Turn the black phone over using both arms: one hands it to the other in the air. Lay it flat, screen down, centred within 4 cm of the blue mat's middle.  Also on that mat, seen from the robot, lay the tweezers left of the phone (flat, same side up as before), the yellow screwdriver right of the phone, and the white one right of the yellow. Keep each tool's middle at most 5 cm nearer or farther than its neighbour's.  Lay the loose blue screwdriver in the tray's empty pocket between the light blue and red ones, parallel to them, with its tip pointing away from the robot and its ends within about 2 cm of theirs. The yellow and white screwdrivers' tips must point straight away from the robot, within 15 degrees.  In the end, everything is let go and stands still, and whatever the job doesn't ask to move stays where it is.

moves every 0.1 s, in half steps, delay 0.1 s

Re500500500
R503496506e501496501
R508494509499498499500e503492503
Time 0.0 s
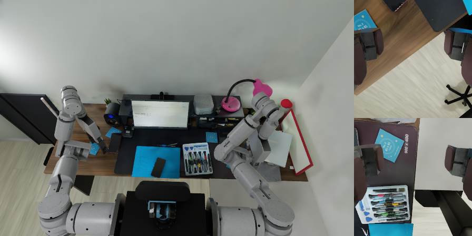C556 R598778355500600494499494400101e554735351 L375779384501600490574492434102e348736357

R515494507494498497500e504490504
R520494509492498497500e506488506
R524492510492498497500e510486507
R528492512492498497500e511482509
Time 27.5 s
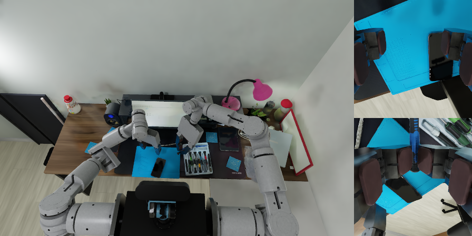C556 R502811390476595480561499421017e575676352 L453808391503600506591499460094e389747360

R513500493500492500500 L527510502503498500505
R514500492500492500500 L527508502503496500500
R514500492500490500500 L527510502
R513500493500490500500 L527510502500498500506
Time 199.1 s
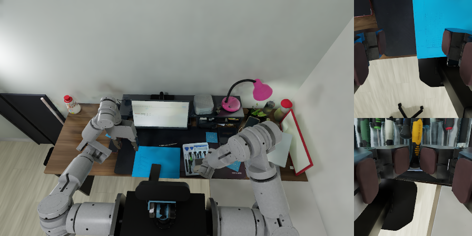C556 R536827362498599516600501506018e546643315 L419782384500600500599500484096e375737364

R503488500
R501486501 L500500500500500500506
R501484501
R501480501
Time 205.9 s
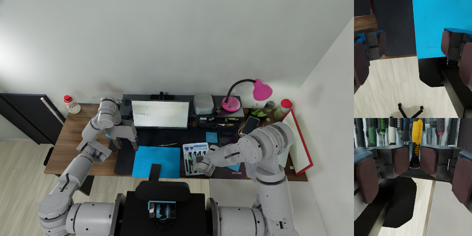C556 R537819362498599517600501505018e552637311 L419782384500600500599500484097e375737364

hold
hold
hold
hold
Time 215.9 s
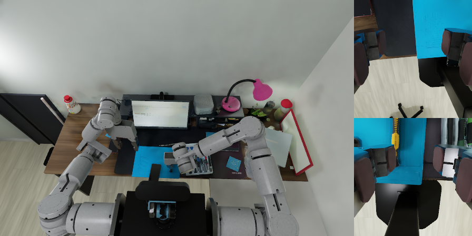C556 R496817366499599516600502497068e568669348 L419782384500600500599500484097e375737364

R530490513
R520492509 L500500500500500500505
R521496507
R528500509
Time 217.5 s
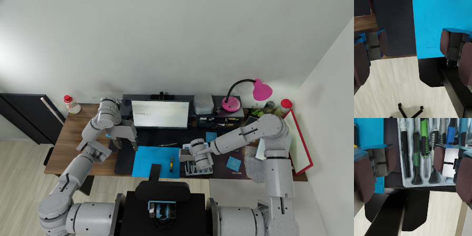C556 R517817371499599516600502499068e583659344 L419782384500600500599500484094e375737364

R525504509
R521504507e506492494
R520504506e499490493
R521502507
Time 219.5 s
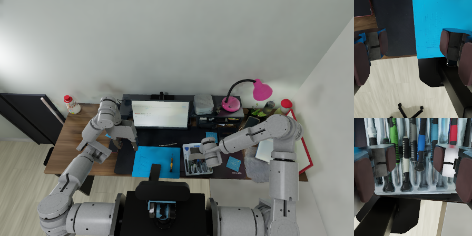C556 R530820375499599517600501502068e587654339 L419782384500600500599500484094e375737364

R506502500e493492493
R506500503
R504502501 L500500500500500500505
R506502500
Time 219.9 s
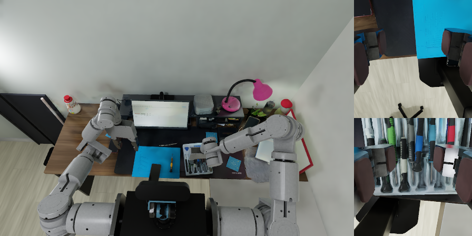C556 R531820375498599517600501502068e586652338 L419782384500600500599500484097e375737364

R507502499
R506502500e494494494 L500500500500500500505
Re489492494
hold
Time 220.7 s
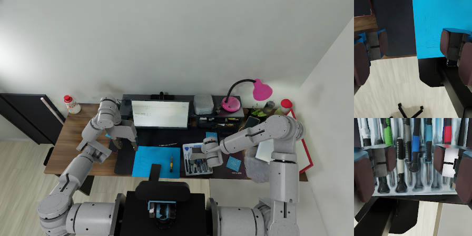C556 R533820375499599517600501502068e585651337 L419782384500600500599500484095e375737364

hold
hold
hold
hold
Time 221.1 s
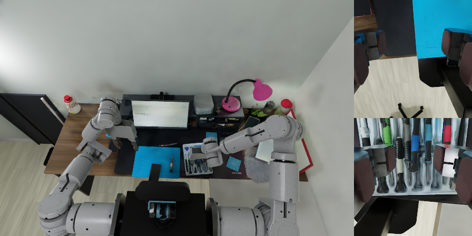C556 R533821375499599517600501502068e585651337 L419782384500600500599500484095e375737364

hold
hold
hold
hold
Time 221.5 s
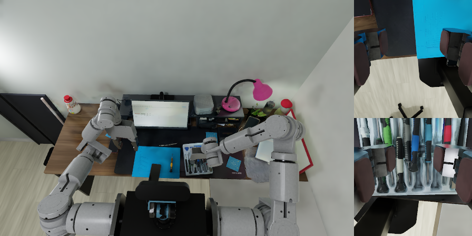C556 R533821375499599517600501502068e585651337 L419782384500600500599500484095e375737364

hold
hold
L500500500500500500505
hold
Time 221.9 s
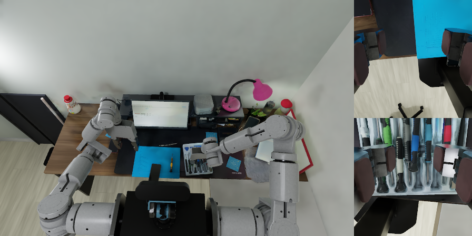C556 R533821375499599517600501502068e585651337 L419782384500600500599500484097e375737364

hold
L500500500500500500506
hold
hold
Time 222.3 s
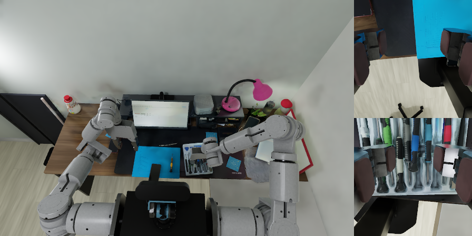C556 R533821375499599517600501502068e585651337 L419782384500600500599500484095e375737364

L500500500500500500507
hold
hold
L500500500500500500505
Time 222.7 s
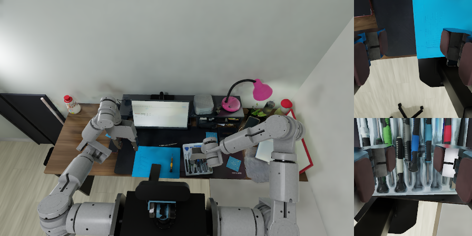C556 R533821375499599517600501502068e585651337 L419782384500600500599500484095e375737364

hold
hold
L500500500500500500505
hold
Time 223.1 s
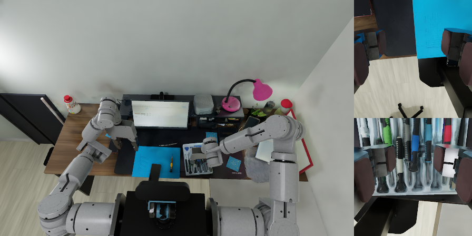C556 R533821375499599517600501502068e585651337 L419782384500600500599500484095e375737364

hold
hold
hold
hold
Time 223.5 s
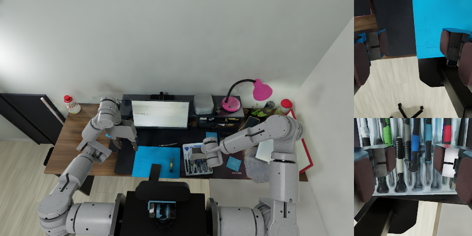C556 R533821375499599517600501502068e585651337 L419782384500600500599500484095e375737364

hold
hold
L500500500500500500505
hold
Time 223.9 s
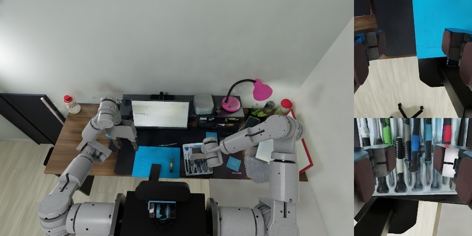C556 R533821375499599517600501502068e585651337 L419782384500600500599500484097e375737364

hold
L500500500500500500506
hold
hold
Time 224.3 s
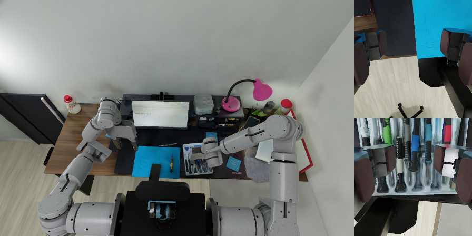C556 R533821375499599517600501502068e585651337 L419782384500600500599500484093e375737364

L500500500500500500507
hold
hold
L500500500500500500505
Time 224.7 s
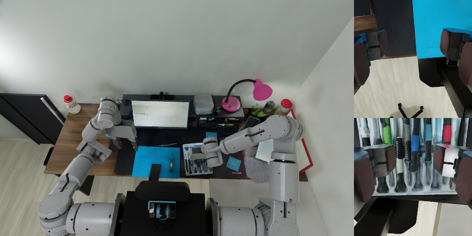C556 R533821375499599517600501502068e585651337 L419782384500600500599500484095e375737364

hold
hold
L500500500500500500505
hold
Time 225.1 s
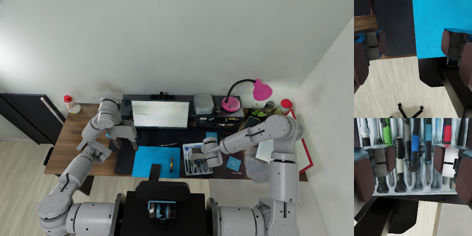C556 R533821375499599517600501502068e585651337 L419782384500600500599500484095e375737364

hold
hold
hold
hold
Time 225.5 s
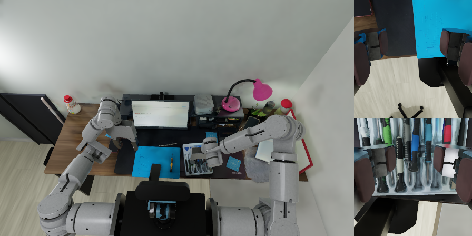C556 R533821375499599517600501502068e585651337 L419782384500600500599500484095e375737364

hold
hold
L500500500500500500505
hold
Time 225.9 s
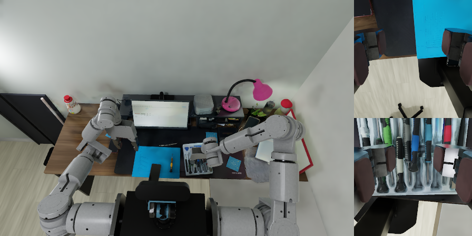C556 R533821375499599517600501502068e585651337 L419782384500600500599500484097e375737364

hold
L500500500500500500506
hold
hold
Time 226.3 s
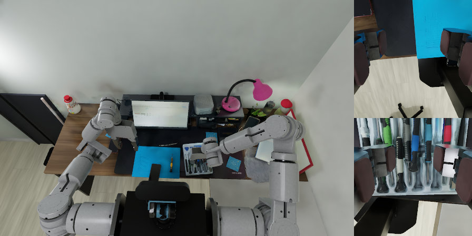C556 R533821375499599517600501502068e585651337 L419782384500600500599500484093e375737364

L500500500500500500507
hold
hold
L500500500500500500506
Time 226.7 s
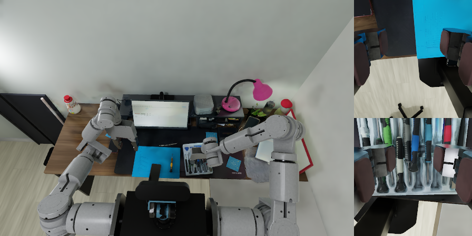C556 R533821375499599517600501502068e585651337 L419782384500600500599500484095e375737364

hold
hold
hold
hold
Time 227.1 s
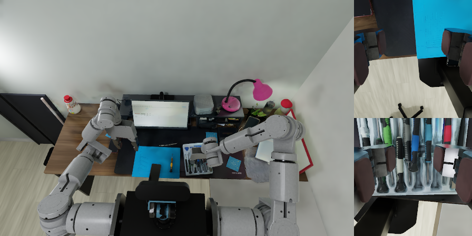C556 R533821375499599517600501502068e585651337 L419782384500600500599500484095e375737364

hold
hold
hold
hold
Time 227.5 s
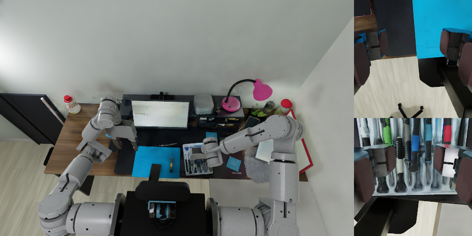C556 R533821375499599517600501502068e585651337 L419782384500600500599500484095e375737364

R500502500500500500460
R499504501500500500460
R499504501 L500500500500500500505
R501504501
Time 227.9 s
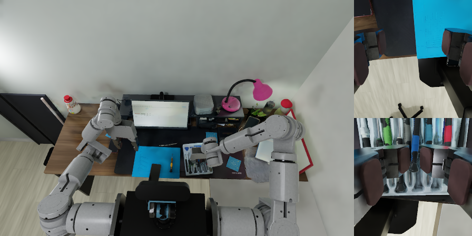C556 R532821375499599517600501502027e585651338 L419782384500600500599500484097e375737364

R501504501
R499506501500502500500e485492493 L500500500500500500507
R500506503e480492491
R501502504
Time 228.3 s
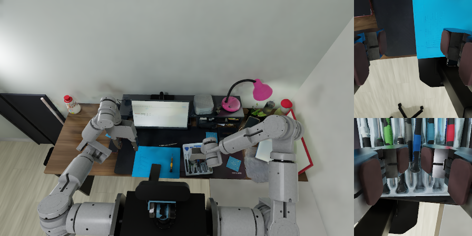C556 R532822375499599516600501502028e584651338 L419782384500600500599500484094e375737364

R501502501500502500500 L500500500500500500506
R500504500
R499506501
R500504503 L500500500500500500505
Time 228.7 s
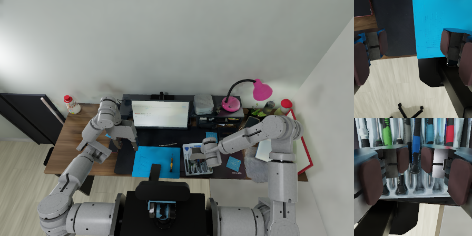C556 R532822376499599516600501501028e582651337 L419782384500600500599500484096e375737364

R501504501500502503500e483492491
R500506500e480492491
R501504504
R500504503
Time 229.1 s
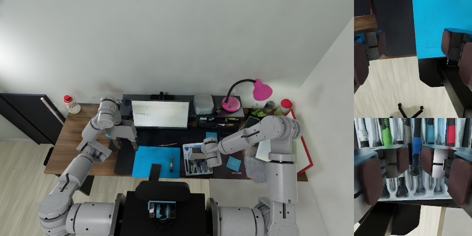C556 R532824376498599516600502500028e580650336 L419782384500600500599500484095e375737364

R501504501500502500500
R500504500
R499504501
R500504503e482496496 L500500500500500500505
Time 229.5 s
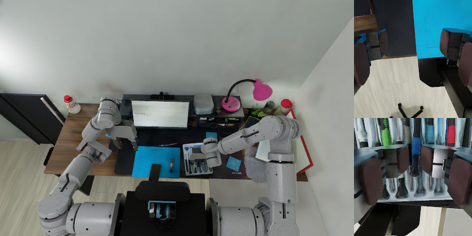C556 R532824377498599517600502499028e579650336 L419782384500600500599500484095e375737364

R500504500e479496493
R501504501
L500500500500500500506
hold
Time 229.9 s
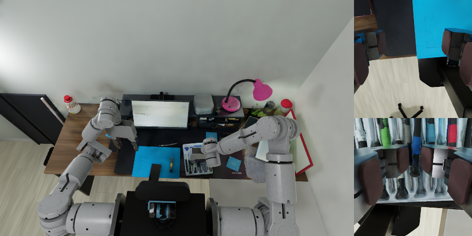C556 R532825377498599516600502499028e577650336 L419782384500600500599500484097e375737364

R500502500
L500500500500500500506
R500504500e484498496
R501502499e483496494
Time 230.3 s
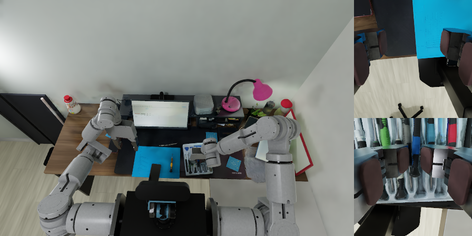C556 R532826376498599516600502499028e576650336 L419782384500600500599500484093e375737364

R503500497 L500500500500500500506
R501500496
R503502497
R503502497500498500500
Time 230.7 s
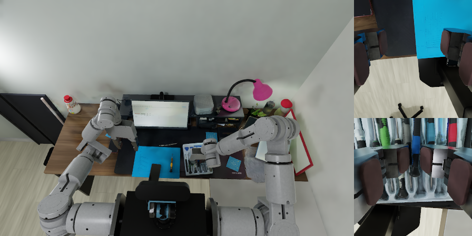C556 R532826376498599516600502499028e574649335 L419782384500600500599500484096e375737364

R503500497
R501500496
R501502496500498500500
R503502497
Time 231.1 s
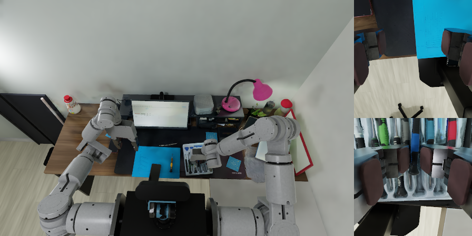C556 R533826375498599516600502500028e574649334 L419782384500600500599500484095e375737364

R503500497e487494493
R501500496500498500500e486494491
R503500497
R503502497 L500498500500500500505
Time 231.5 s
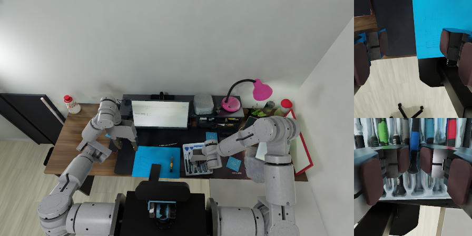C556 R533826375497599516600502501026e573648333 L419782384500600500599500484092e375737364

R503502497500498500500
R501500496
R501500496 L500500500500500500506
R501500496500498500500
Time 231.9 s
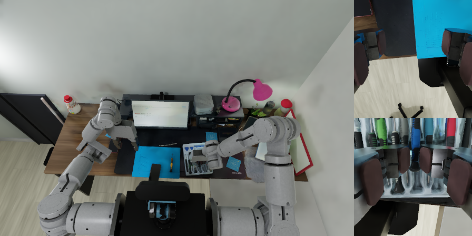C556 R534826374497599516600502502027e572647332 L419782384500600500599500484096e375737364

R504502496
R504502496500498500500 L500500500500500500507
hold
R501500496
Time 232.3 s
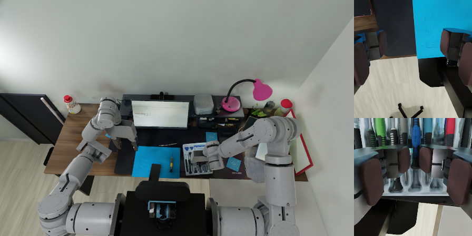C556 R534826373497599516600502503027e572647332 L419782384500600500599500484093e375737364

R500500494 L500500500500500500505
R501500496500498500500
R501502496
R501502496e485496493 L500500500500500500505
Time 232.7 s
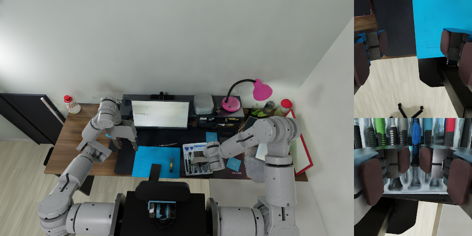C556 R534826372497599516600503504027e571646331 L419782384500600500599500484095e375737364

Re487496493
R501500499
R500500494
R500500494
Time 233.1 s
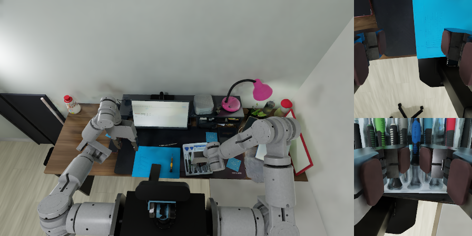C556 R534826372497599516600503504027e570646330 L419782384500600500599500484094e375737364

R501500496
R501502496
R501502496
R501500496 L500500500500500500505
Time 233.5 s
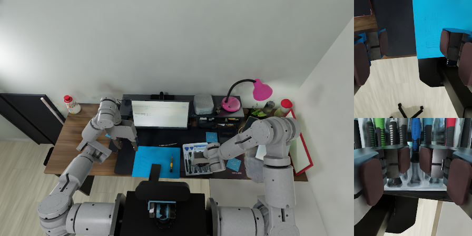C556 R534827371497599516600503504026e569645329 L419782384500600500599500484095e375737364

R500500494
R499500496
R501500496 L500500500500500500506
R500500494
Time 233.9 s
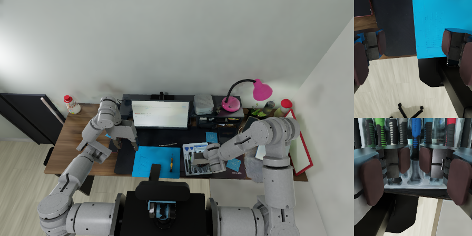C556 R534827370497599516600503504026e567645329 L419782384500600500599500484096e375737364

R501500496
R500500497 L500500500500500500507
R501502496
R501500496
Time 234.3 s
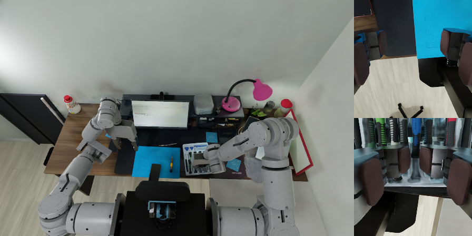C556 R534827369497599516600503504026e565644327 L419782384500600500599500484093e375737364

R503500497 L500500500500500500506
R501500496
hold
R500500497
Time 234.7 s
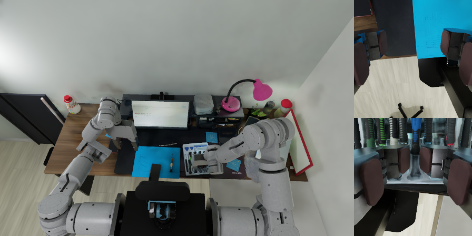C556 R535827368497599516600503504026e559643324 L419782384500600500599500484096e375737364

R501500496
R500500497
R500500497
R500500497
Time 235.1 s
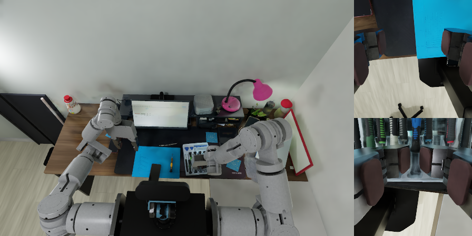C556 R535827367497599516600502504026e556643322 L419782384500600500599500484095e375737364

R501500499
hold
hold
L500500500500500500505
